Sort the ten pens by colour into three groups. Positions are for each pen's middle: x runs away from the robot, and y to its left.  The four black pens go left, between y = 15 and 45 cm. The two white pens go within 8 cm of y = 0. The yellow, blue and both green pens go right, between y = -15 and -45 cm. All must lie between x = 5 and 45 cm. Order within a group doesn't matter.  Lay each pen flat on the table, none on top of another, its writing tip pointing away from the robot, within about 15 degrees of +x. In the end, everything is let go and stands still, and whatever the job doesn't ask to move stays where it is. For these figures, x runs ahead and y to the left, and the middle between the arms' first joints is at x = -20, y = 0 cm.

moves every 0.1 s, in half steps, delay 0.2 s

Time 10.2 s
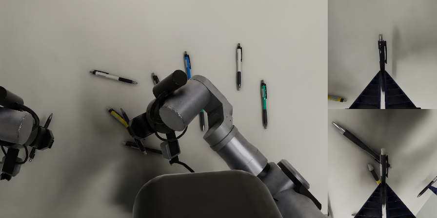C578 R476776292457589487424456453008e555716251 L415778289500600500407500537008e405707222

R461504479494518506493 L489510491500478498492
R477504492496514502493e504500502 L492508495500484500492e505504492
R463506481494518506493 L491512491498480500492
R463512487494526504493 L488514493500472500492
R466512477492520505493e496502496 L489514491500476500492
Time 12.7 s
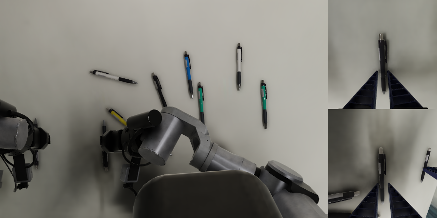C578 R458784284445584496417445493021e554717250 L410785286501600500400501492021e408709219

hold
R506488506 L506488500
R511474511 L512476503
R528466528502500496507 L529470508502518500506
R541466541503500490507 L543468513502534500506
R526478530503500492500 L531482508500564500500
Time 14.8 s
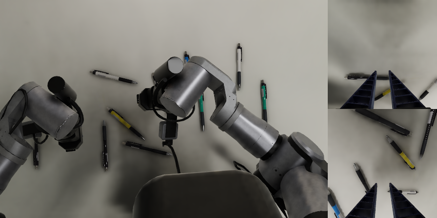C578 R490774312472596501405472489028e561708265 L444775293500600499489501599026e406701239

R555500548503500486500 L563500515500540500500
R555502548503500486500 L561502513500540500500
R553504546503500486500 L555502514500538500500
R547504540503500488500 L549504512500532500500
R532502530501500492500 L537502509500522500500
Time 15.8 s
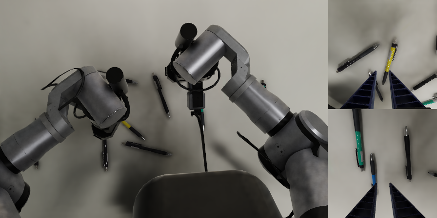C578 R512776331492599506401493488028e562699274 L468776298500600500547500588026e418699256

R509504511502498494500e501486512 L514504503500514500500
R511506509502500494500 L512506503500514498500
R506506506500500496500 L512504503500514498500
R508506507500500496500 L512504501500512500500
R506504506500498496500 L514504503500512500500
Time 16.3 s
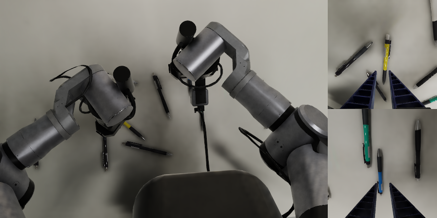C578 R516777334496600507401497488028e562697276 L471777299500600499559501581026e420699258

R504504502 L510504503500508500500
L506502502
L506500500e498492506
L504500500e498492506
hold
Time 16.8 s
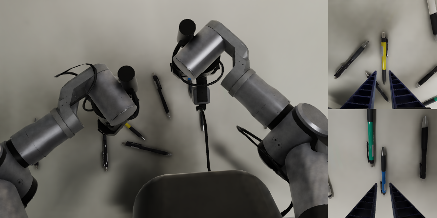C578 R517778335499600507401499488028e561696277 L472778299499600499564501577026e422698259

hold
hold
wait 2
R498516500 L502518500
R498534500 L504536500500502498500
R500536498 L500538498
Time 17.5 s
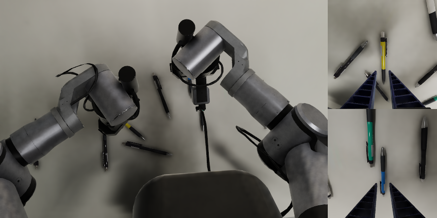C578 R517778335499600507401500487028e561696277 L472778299499600499564501577026e422698260

R504530496 L498530498
R504520498 L500520498
R502516498 L500514498
R500508498500500498472 L500508500500500502473
R500502498500500498472 L500504500500500500473
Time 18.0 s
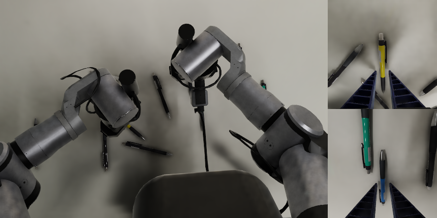C578 R516785335498600507401499487028e557697276 L473785299500600499564500576026e423700259

R500500500500500500486 L500500500500500500486
R500500500500500500493 L498500500500500500492
R500500500500500500493 L498500500500500500492
R500500500500500500493 L498500500500500500492
R500484500 L498486500
R500470500 L500472500
R498448502 L500452502
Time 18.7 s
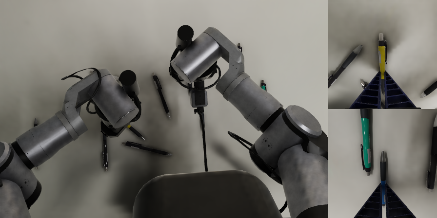C578 R517785335499600507401500487009e557697276 L473785299500600499565500576008e424700259

R498432502e529480514 L502438504
R496454504e521484512 L502460504
R500486504 L504488504
hold
hold
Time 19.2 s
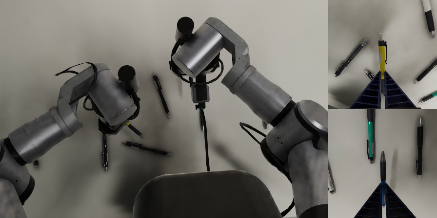C578 R517774335499600507401500487009e562694278 L473776299500600500565500576008e421697260

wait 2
R500500500500456496493 L500500500500480500492
R500500500500410494493 L500498500500462500492
R502500502502400494493 L502500498500460500492
R504500502503400492493 L502500498500460500492
R502500502503398492493 L502500498500458500492
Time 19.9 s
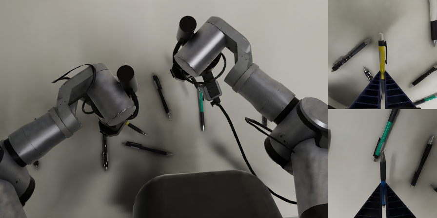C578 R516775335498600507416502446009e563693279 L472776299500600500550500587008e421698259

R504498504503398492493 L502500500500458500492
R529500494500428494493e518500497 L526500500496462496492
R549500484498458498493e545512487 L546500501493464491492
R556502474498464500493 L554500504491464491492
R552500472498462500493 L552498506491464491493e531502514
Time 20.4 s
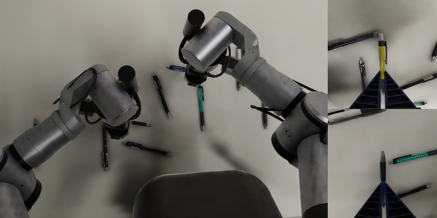C578 R520775334498600507483506402009e567690280 L476776299502600498514502599008e424701258

R550500472498462500493 L554496506491464491492e529500514
R552502472498462500493 L552498506491464491492
R554502472498462500493 L554498504491462489492
R554502472500462498493 L554498506491462491492
R552502472500462498493 L554500504491464491493
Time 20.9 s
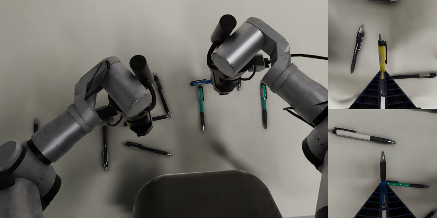C578 R534775327497600504519505402009e581690277 L489775300511599491480511597008e432703260

R550502472498460500493 L554498506491464491492
R552502474498462500493 L552498508491462491492
R554502474498464500493 L552500508493462491493
R552504472498462500493 L552500506493464491492e520502502
R554504472498462500493 L552502502491464491493e518500503
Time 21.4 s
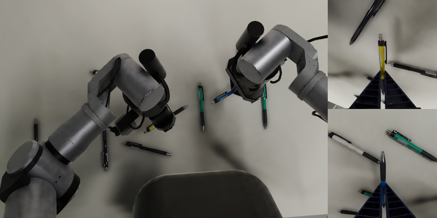C578 R548775320497600502553504415009e593688272 L503775302523597488449522583008e441705260

R552504472498462500493e534498474 L552502504491464491493
R554504474500462498493e532498474 L556500504491464491493
R552504474500462498493 L554502506491464491492
R554504474498462500493 L552504504491464491492
R552508472498462500493 L550506504491462491493e514502499
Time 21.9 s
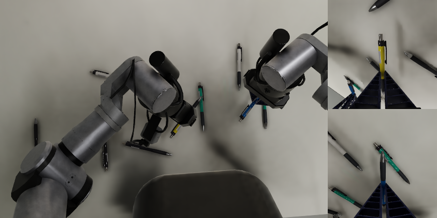C578 R562776313497600500580502440009e602686266 L516775303534594490426533559008e447706260

R554508472498464498493 L552506504491462491493e512500501
R552510472498462500493 L548508506493466491492
R552512474498462500493 L552508504493466491493
R550514472498464498493 L548512502491464491493
R542514475498468500493 L544512503491468491493e514498501
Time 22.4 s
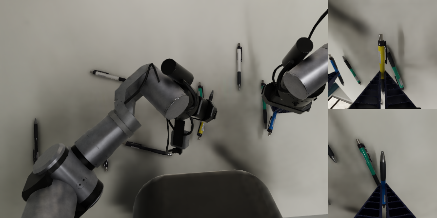C578 R577778306498600498596501473009e610682261 L530777304543590496414543527008e452708258

R531512482498478500493 L530510500494478496492e503490510
R525514488500480500493 L518512503496482498492
R523514490500478500493 L516514505496480496492
R521514490498482498493 L516514501494480496492
R517512493500486498493 L514508499496484496493
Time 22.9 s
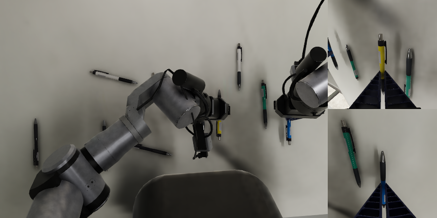C578 R585781302499600497600501500009e613680258 L538780305549587502413549502008e456708258

R510512495500494500493 L510508501498492498492e500496504
R508512497 L506508498e499492510
R506512498 L500510504
R502512496 L502510502
R504512496 L506508500
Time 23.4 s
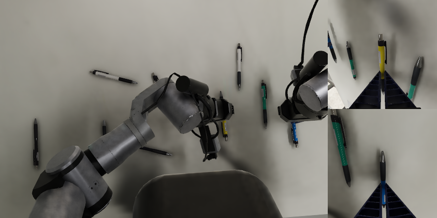C578 R589783301500600496600500507009e614680257 L541782305550586504414550493008e457708257

R504510498 L506506498
R502506498500500498515 L504502500500502500515
R500504500500500500515 L504500500500502500515
R498502500500500500511e498510494 L504498500500500498511
Le494496506
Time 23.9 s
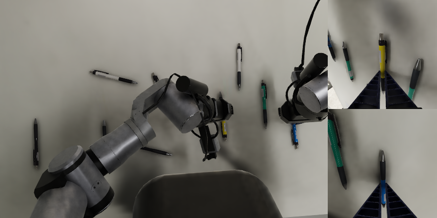C578 R590785300500600496600500507016e613681257 L541784305550587504414550493015e458708257

Le493496508
L498500504
hold
hold
hold
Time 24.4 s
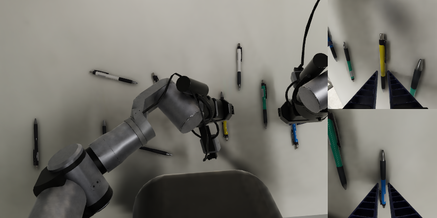C578 R589786300501600496600500507021e613682256 L541784305550586504414550493021e458708258

hold
hold
hold
R496488504 L496488500
R493474508 L494478502
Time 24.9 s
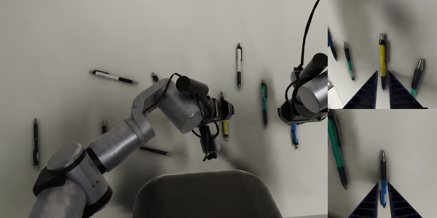C578 R589786300500600496600500507021e613682256 L542784305551586504414551493021e457707258

R480466527504500500507 L480470504498498506506
R469464540506502500507 L467466510495496512506
R458470547506502500500 L459470515497496512500
R458478551506502500500 L457476515495494512500
R458484551506504500500 L451484512493494514500
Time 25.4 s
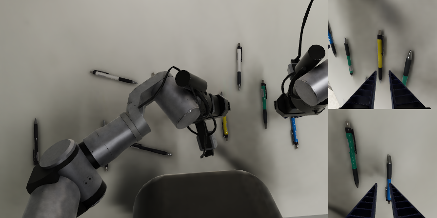C578 R584779305501600498600500506028e612681259 L536778306546589503412546489026e454706260

R462486551506504500500 L453484514495494512500e496496504
R460488551506504500500 L451490514495494512500e496500500
R460492549506504498500 L453494510493494512500
R460494549506504498500 L451496510493494512500
R460496549504504500500 L449496514493492512500
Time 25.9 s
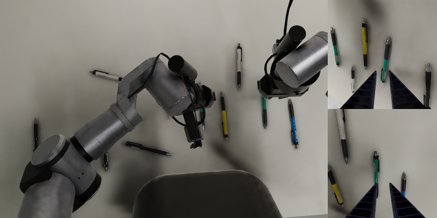C578 R573776318500600503600500503028e604683267 L523775310535594500408534482026e451704263

R462498549504504500500 L449498512493492512500
R462498549506504498500 L449498514493494514500e504496504
R462500547506504498500 L451502514493494514500e508498503
R465502543 L463504509493494510500
R477502532504502500500 L471504506496496506500
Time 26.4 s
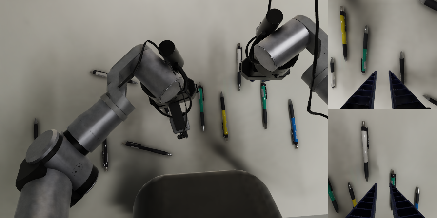C578 R562775330500600508600500500028e592685274 L509774313524597496406522475026e450701265

R484502527e473508508 L475504506498498506500
R486504523504504498500 L476504504495498508500
R485502519 L480504504495498508500
R491500517 L486504503498498506500
R495500512 L496502500
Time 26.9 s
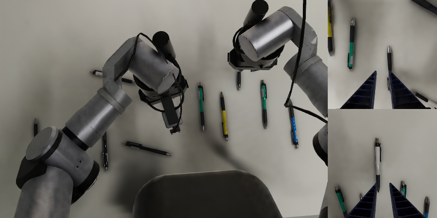C578 R556776337500599511600500499028e584687278 L502776315517598493406515470026e451699266

R497502510502502500500 L496502500498498504500
R497506510 L494504500
R495506510502502500500 L494506500498498504500
R495504510 L494508500498498506500
R497506510504502500500 L496506500
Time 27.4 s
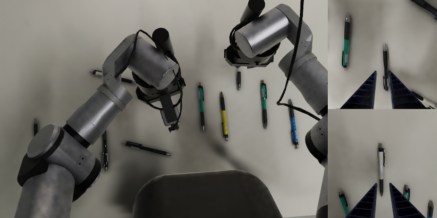C578 R554777339500599512600500497028e580687279 L500776315515599491406511468026e452698267

R495504508 L498504500498500504500
R498504502 Le514500499
hold
L502502496
R504500502 L500502496
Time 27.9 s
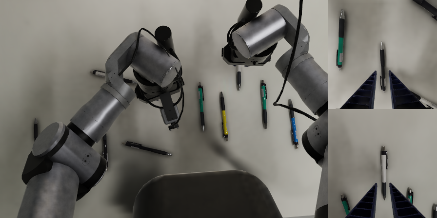C578 R552778341500599513600501496028e579687279 L498777316511599490406507467026e454697268

R504500502 L500502496
hold
hold
hold
hold
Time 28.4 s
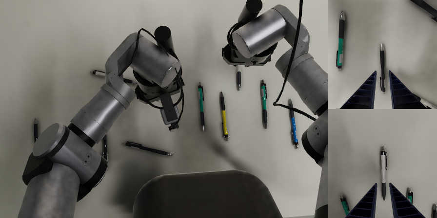C578 R553778341500599513600500496028e579687279 L498778315511599490406507467026e455698268

hold
R500518500 L502518500500498500495
R502536502 L504536500500496500495
R502536498 L500536498
R504528498 L498528498
R500520498 L498520500
R500514496 L498514500
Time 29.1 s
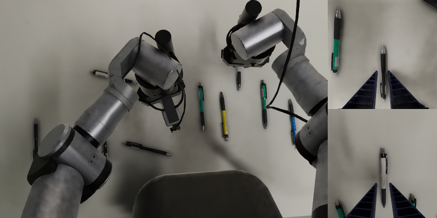C578 R553783342500599514600501497028e576689280 L499783315512599490406508466022e457698267

R500508498500498500472 L498506502500500500477
R500504498500498500472 L500500502500500500477
R500502498498500500486 L502498504502500500491
R500502498498500500493 L502498504502500500492
R500502496500502500493 L500500502500500500492
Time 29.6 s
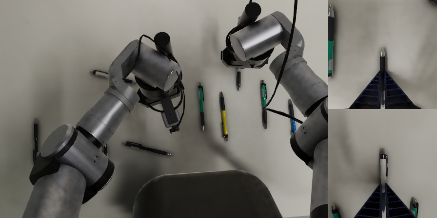C578 R553785342500599514600500497009e574689279 L499786315512599489406507466008e458698267

R500502496500502500493 L498500502500500500492
R500484498 L502480502
R500464498 L502460502
R498440502 L498444502
R496430504 L498434500
